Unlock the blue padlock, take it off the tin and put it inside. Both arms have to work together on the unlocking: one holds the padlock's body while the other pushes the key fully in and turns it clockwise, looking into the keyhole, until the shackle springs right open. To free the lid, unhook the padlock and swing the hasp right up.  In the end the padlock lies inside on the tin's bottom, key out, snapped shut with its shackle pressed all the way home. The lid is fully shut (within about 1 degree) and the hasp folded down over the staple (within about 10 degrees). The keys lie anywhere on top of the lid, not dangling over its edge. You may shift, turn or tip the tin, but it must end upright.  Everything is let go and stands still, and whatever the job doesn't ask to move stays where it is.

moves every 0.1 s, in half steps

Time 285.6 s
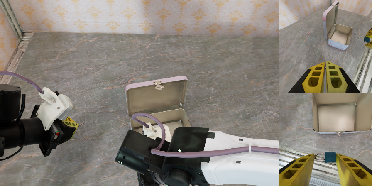C551 R509649310489593535598505519047 L462636332564558550560502420000

R485426507498486492490 L511508495517456488500
R487434506497486489490 L508508500517452487500
R482440510494484487490 L506506500521446485500
R479442515494484487490 L503502503524440482500
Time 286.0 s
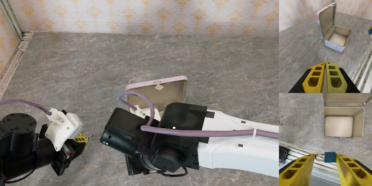C551 R503636312487593536597504524047 L468640324562553558566505425000

R486458515494484487490 L495494512522442483500
R483472526495486489490 L490490516525432480500
R479484534493486490490 L491486513530426474500
R466490548493486492490 L503494495534426473500
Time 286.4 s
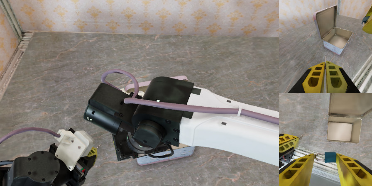C551 R498629318488593534596502527047 L474643318554546571577509436000

R457494553494484494490 L499494496535420471500
R456494553496482493490 L495484504537420464500
R453494552496482495490 L499470504539424457500
R472498532494486495490 L498448509534444452500
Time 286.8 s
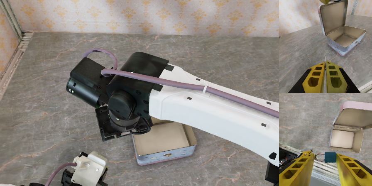C551 R489627328488593534595501532047 L477650315531536588591514462000

R491504513494488495490 L503450516529460458500
R506506498494490495490 L495462525526470469500
R505504496495492497490 L507478529524476484500
R502504499496494499490 L518480532524480489500
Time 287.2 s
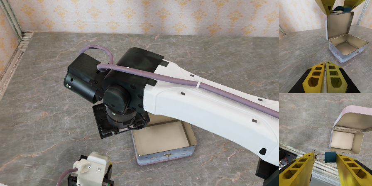C551 R489627328488594533594500534047 L479649317524528593596504474000

R500504500496494499490 L514474527519486488500
L515474523519488492500
L513480521518490497500
L509488522519488501500
